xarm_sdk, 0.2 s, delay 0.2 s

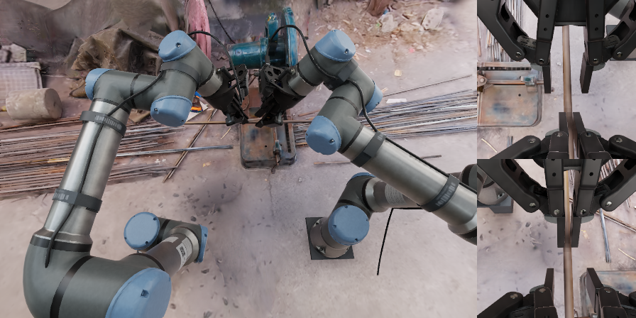R 280 -46 530, 0 50 -87, 100 0 0, 33. L 278 2 535, 0 -50 -87, -100 0 0, 8. Camera -196 35 1200, 46 -2 -89, -3 -100 1
right.set_servo_cartesian([280.5, -46.2, 530.2, 179.9, -29.8, 90.0])
right.set_gripper_position(317)
left.set_servo_cartesian([278.3, 2.1, 535.3, 179.8, -30.1, -89.7])
left.set_gripper_position(74)

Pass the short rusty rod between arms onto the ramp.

right.set_servo_cartesian([278.5, -45.9, 529.8, 180.0, -29.8, 90.0])
right.set_gripper_position(0)
left.set_servo_cartesian([278.2, 2.1, 535.1, 179.8, -30.2, -89.8])
left.set_gripper_position(0)
